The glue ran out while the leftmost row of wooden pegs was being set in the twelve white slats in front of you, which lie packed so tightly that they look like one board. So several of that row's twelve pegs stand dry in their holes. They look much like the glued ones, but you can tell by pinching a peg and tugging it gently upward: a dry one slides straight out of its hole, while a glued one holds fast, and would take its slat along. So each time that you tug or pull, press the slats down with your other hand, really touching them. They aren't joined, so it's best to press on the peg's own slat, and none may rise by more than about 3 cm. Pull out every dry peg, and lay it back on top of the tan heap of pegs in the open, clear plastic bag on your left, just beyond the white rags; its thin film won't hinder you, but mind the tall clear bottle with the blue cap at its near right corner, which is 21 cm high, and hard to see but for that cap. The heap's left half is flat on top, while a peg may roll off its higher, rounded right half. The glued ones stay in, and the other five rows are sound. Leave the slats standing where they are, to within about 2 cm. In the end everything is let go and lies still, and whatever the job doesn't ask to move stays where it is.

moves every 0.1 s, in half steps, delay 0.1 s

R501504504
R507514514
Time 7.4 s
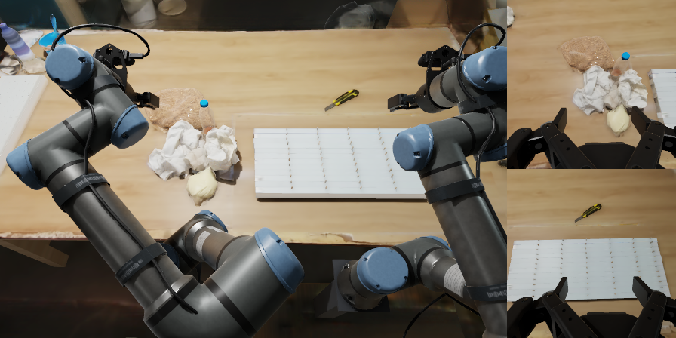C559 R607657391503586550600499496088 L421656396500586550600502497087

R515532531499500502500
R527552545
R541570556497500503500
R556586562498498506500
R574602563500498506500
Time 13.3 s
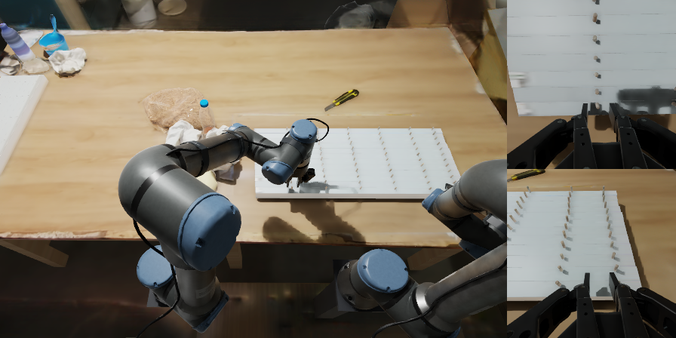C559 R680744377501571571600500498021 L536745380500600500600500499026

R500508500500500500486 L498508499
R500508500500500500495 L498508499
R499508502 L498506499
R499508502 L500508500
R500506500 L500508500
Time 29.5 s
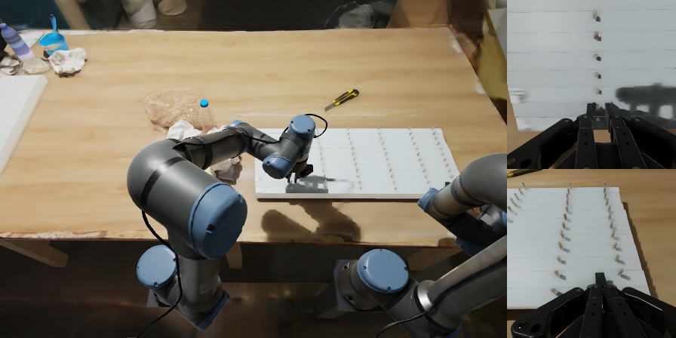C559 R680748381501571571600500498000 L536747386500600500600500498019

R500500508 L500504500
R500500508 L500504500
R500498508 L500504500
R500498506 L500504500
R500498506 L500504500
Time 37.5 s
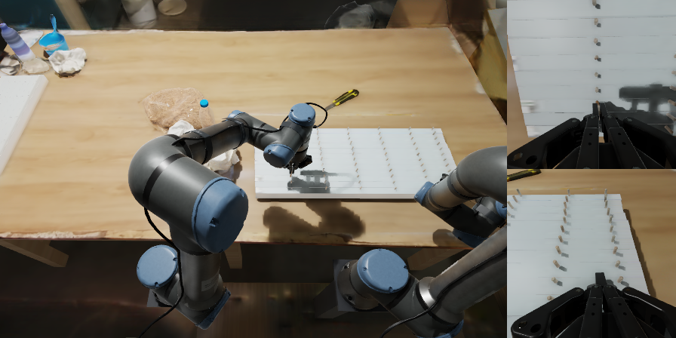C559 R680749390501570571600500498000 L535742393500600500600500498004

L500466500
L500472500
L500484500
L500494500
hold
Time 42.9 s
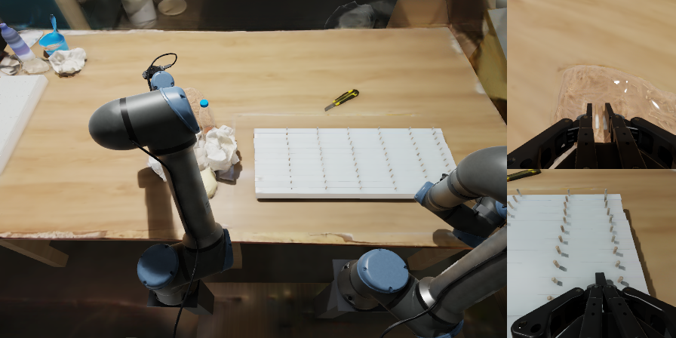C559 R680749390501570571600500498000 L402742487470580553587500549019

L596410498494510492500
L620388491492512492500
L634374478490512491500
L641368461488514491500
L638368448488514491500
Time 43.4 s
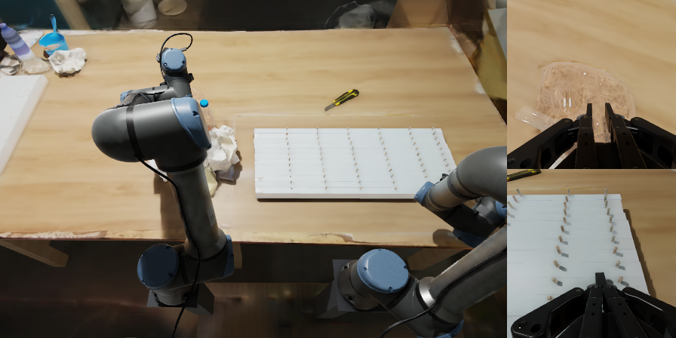C559 R680749390501570571600500498000 L428718483481585548591498541019

L628378439489514493500
L610392438491510494500
L585416444493508496500
L553444462497504497500
L525472482
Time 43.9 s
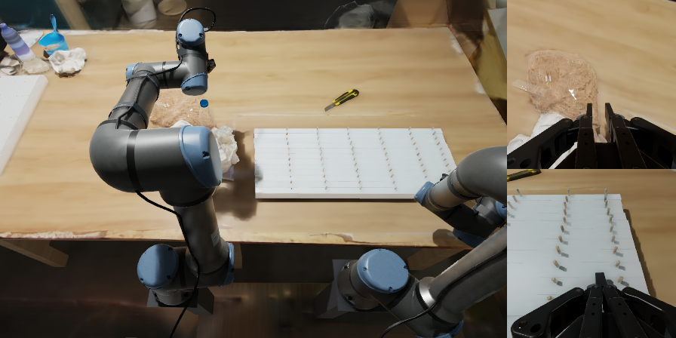C559 R680749390501570571600500498000 L450698471488589543594496534019

L507490496
L502496499
L501496498
L501496498
L501496498
L500496500
hold
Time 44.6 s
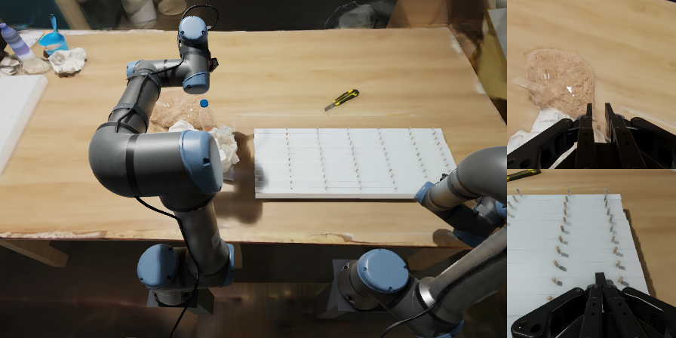C559 R680749390501570571600500498000 L452696470489589543594496533019

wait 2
L527510493496504499500
L593544469489510495500
L680590430478520490500
L752634379468528489500
L676596408477520494500
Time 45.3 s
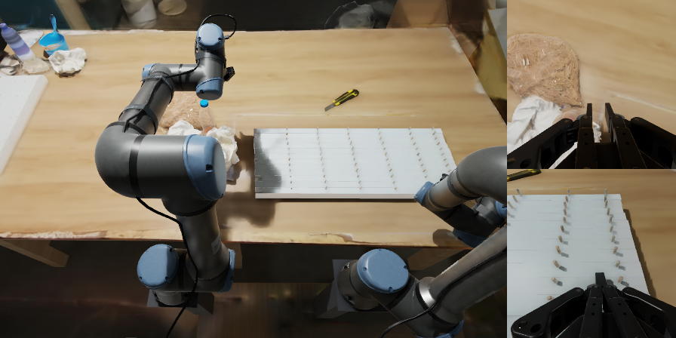C559 R680749390501570571600500498000 L473705462495593536596495526019

L685602373474522497500
L699618327468524498500
L675602346471522499500
L640592339473520501500
L625590324474520505500
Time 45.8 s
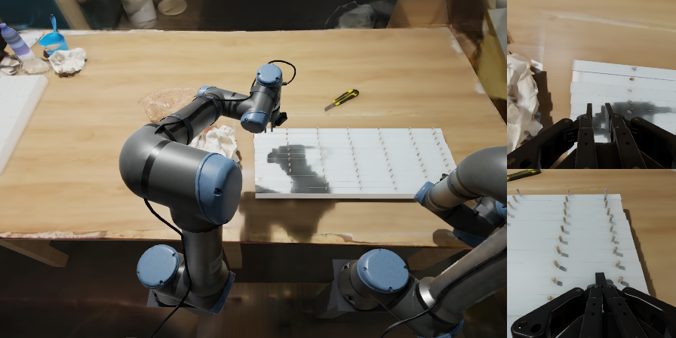C559 R680749390501570571600500498000 L516729429503599515600496509019

L610578345476518504500
L568556384484512506500
L540538420489508503500
L532532434491506504500
L505510483
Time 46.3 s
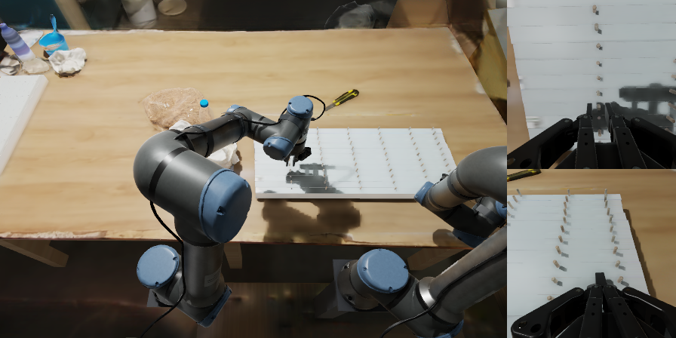C559 R680749390501570571600500498000 L535743399500600501600500498019

L498504499
hold
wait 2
R498498499 L500508500
R498494499 L500514500
R498494506 L500516500
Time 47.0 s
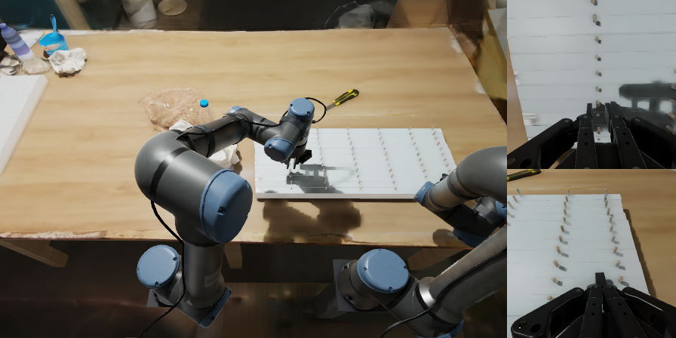C559 R680749390501571571600500498000 L535744399500600500600500498019

R501496513 L500514500
R500498516 L500510500
R500500515 L500510500
R500498515 L500510500
R501498513 L500508500
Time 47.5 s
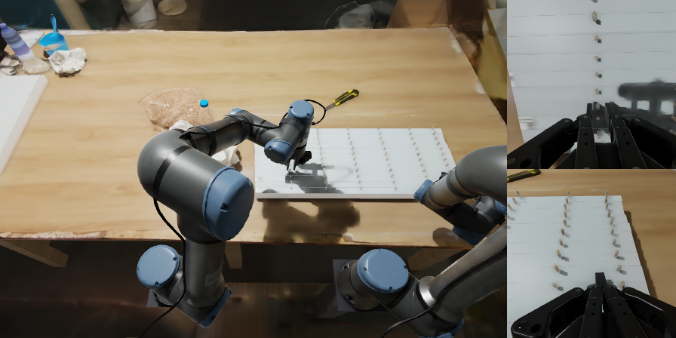C559 R680748392501571571600500498000 L535746399500600500600500498019

R499498512 L498508499
R499500510 L499506498
R501498511 L499508498
R501498511 L500506500
R500498508 L500506500
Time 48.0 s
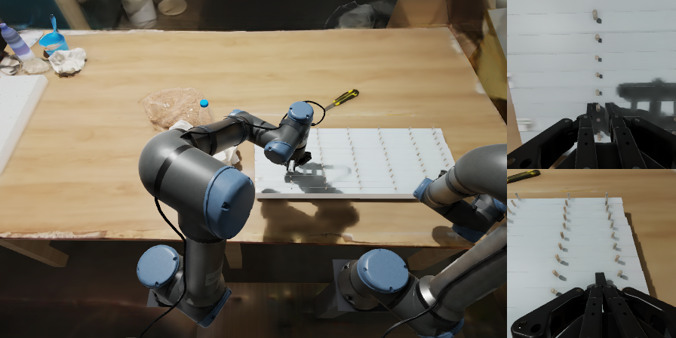C559 R680748394501571571600500498000 L535747399500600500600500498019

R500500508 L500506500
R500500508 L500504500
R500500508 L501506498
R500498508 L501506498
R500498508 L501506498
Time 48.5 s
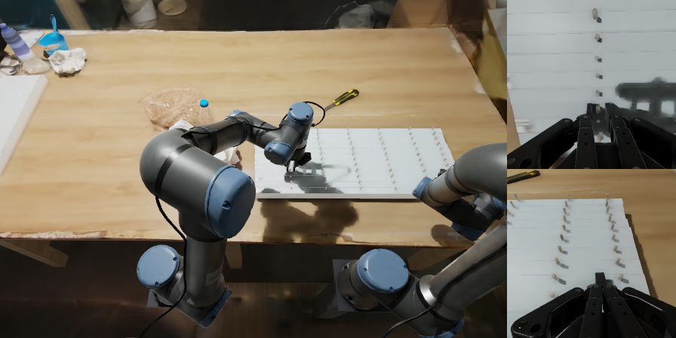C559 R680749395501571571600500498000 L535748399500600500600500498019

R500498506 L500504500
R501502504 L501506498
R501502502 L501506498
L501506498
R499502502 L500504500500500500492
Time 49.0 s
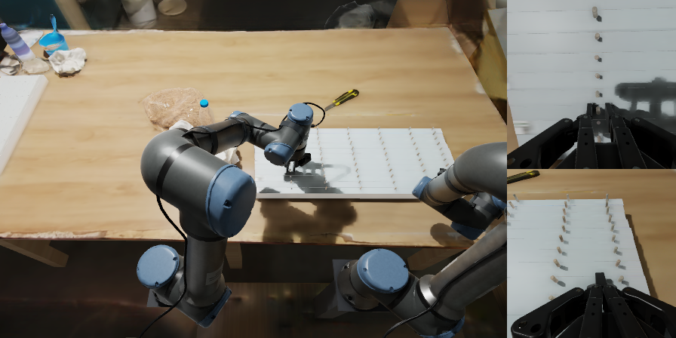C559 R680749396501571571600500498000 L535749399500600500600500498019

L500502500500500500492
L498502499500500500492
hold
hold
hold
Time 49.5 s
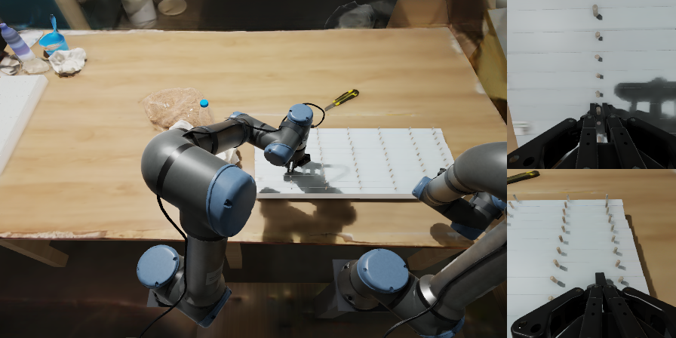C559 R680749396501571571600500498000 L535749399500600500600500498011

hold
L500498500500500500488
L500498500500500500488
L500496500500500500488
L500494500500500500493
L500490500500500500493
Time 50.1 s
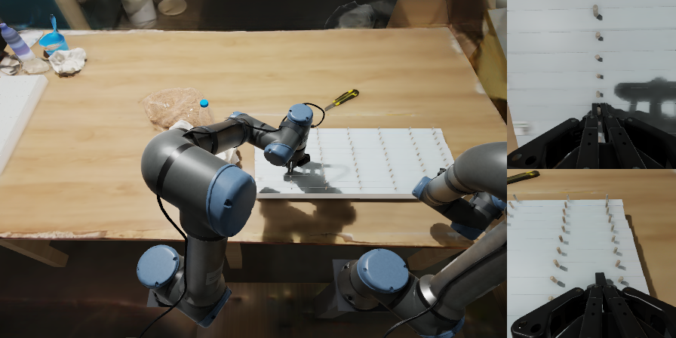C559 R680749396501571571600500498000 L535749399500600500600500498006

L502488501500500500493
L502490501
L502494501
L500494500
L500496500
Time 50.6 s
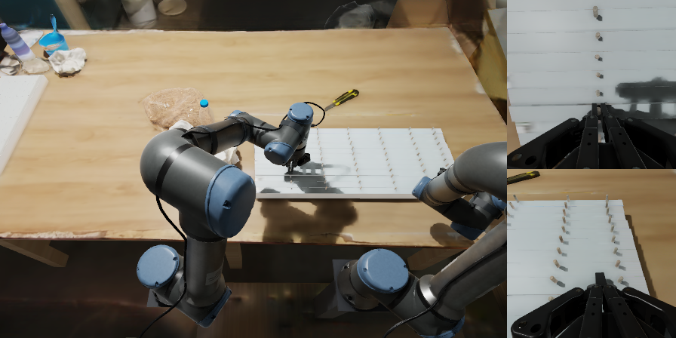C559 R680749396501570571600500498000 L535748399499600499600501498006

L500496500
hold
hold
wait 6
L499506502500500500514
L499512502500500500513
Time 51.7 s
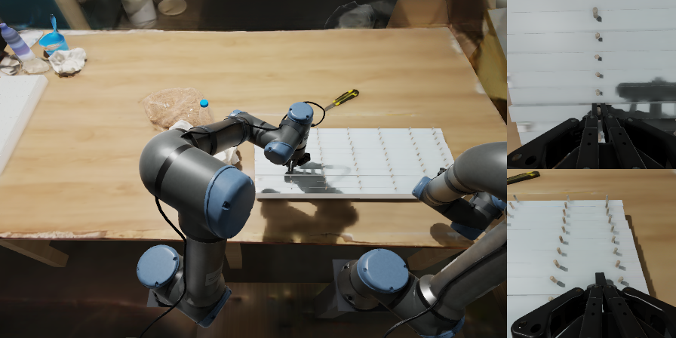C559 R680749396501570571600500498000 L535747399500600500600500498006

R500500500 L501510502500500500513
R500494500 L501510498500500500505
R498494506 L499506504
R499496512 L500506508
R500498516 L499506512
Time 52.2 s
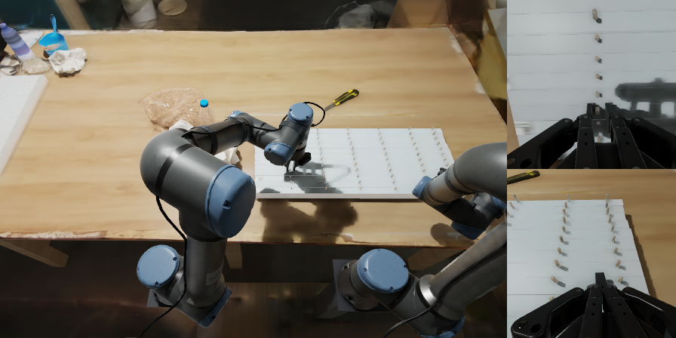C559 R680748397501571571600500498000 L535748400500600501600500498019

R502498515 L499506512
R501498513 L497506510
R501498513 L499506510
R499500512 L498506508
R501498511 L500506508
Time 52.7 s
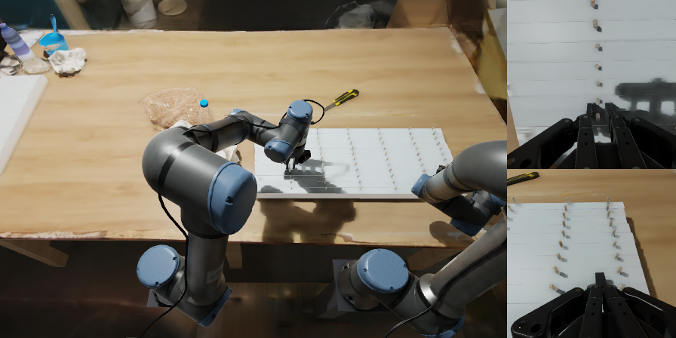C559 R680748400501571571600500498000 L535748403500600501600500498019

R500500508 L498506506
R502498509 L498506506
R500498508 L498506506
R502498509 L498506506
R500498508 L498506506
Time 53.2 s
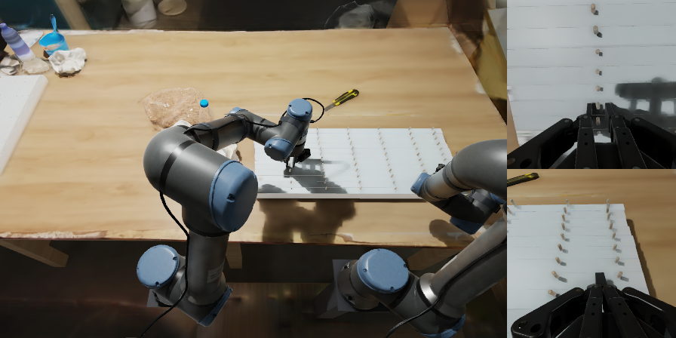C559 R680748401501571571600500498000 L535748404500600501600500498019

R500498508 L499506504
R500498508 L499506504
R500498508 L499506504
R500500506 L499506504
R501502504 L499506502
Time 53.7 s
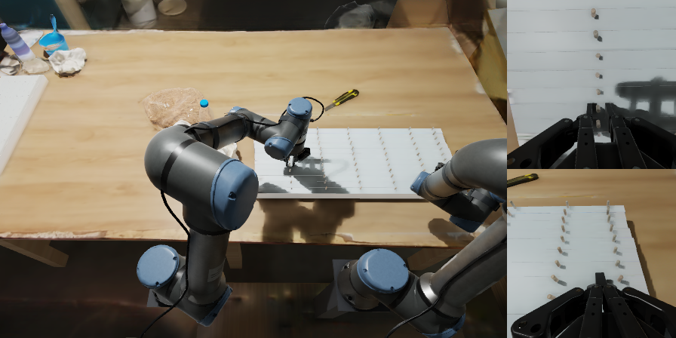C559 R680749402501571571600500498000 L535748405500600501600500498019

R501502502 L500506500
L498506499
R499502502 L498506499498500499492
L498504499498500499492
L501504498500500500492
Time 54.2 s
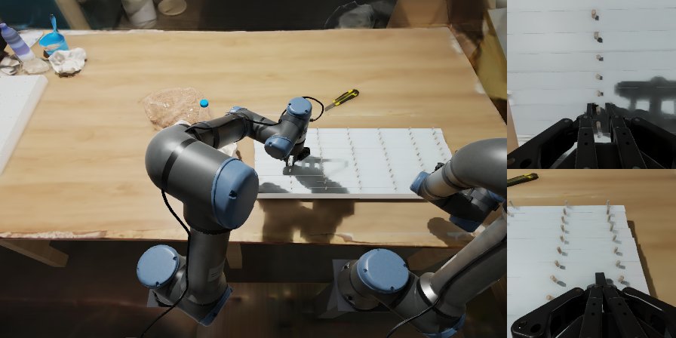C559 R680749403501571571600500498000 L535749406500600500600500498016

hold
hold
hold
hold
L500500500500500500488
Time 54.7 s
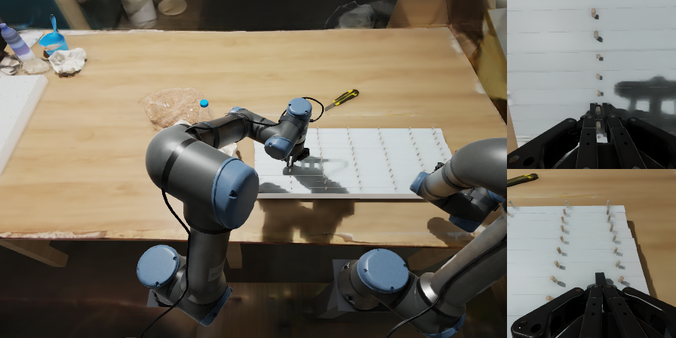C559 R680749403501571571600500498000 L535749405500600500600500498011

L500500500500500500488
L500498500500500500488
L500494500500500500493
L500490500500500500493
L500488500500500500493
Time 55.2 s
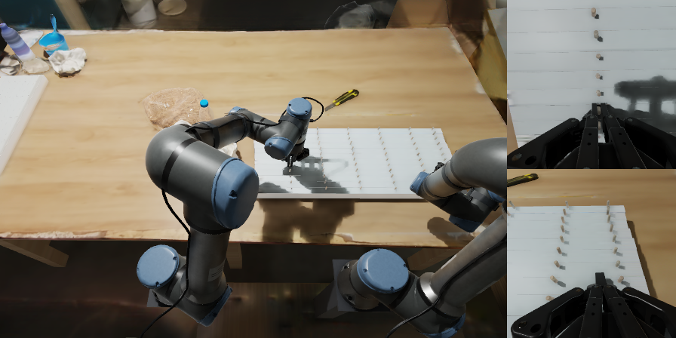C559 R680749403501571571600500498000 L535749405500600500600500498006

L499488502
L499492502
L501494502
L501494502
L501494502
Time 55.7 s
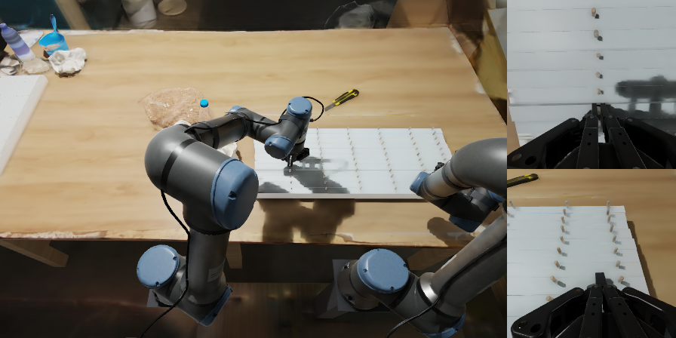C559 R680749403501570571600500498000 L535748405500600500600500498006

L499496502
hold
hold
hold
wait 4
L500506500500500500514
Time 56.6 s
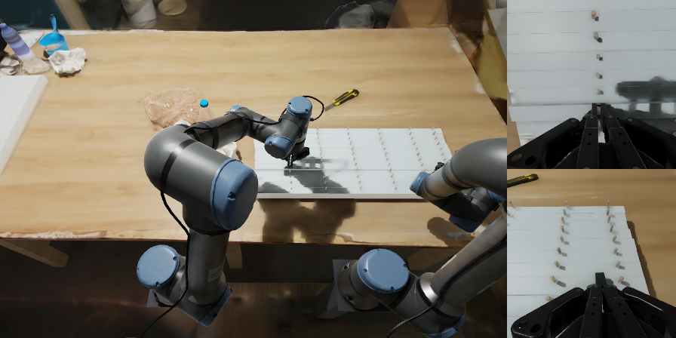C559 R680749403501570571600500498000 L535748405500600500600500498006

L500512500500500500513
R500500500 L500510500500500500513
R500494500 L499510498
R500494506 L499506502
R501494513 L500506508
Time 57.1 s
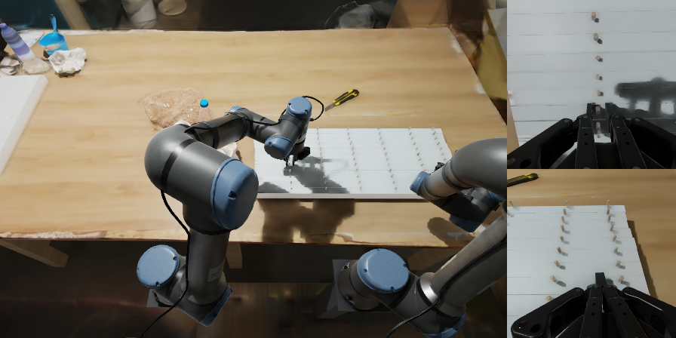C559 R680749403501571571600500498000 L535748406500600501600500498020

R500498516 L501506513
R498500514 L501504513
R501500513 L501504511
R501498513 L502502509
R501498511 L500504508
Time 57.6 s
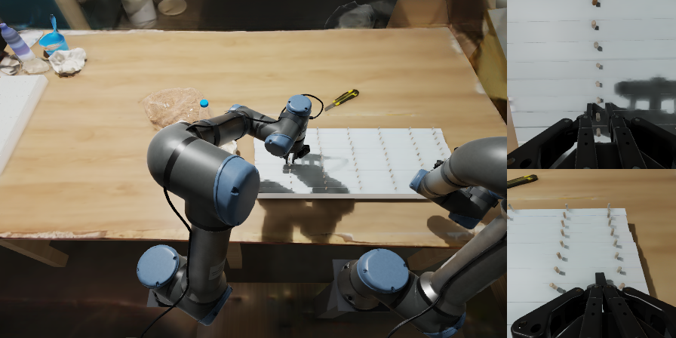C559 R680749405501571571600500498000 L535749409500600501600500498020

R499498510 L500504508
R499498510 L500504506
R499500510 L501504504
R500500508 L501504504
R502498507 L500504506
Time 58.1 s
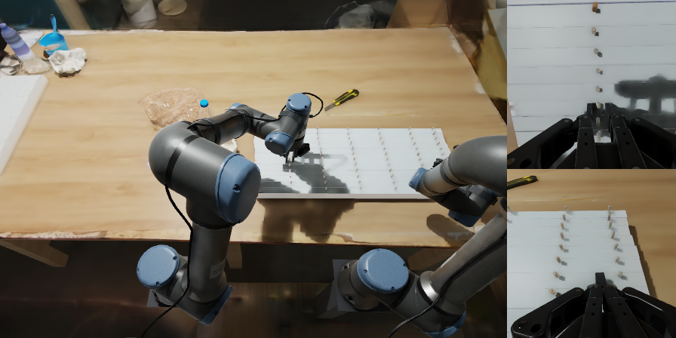C559 R680749407501571571600500498000 L535749410500600501600500498020

R500498506 L501502504
R500498508 L501502504
R500500508 L501504504
R500498508 L501504504
R500498506 L499504504
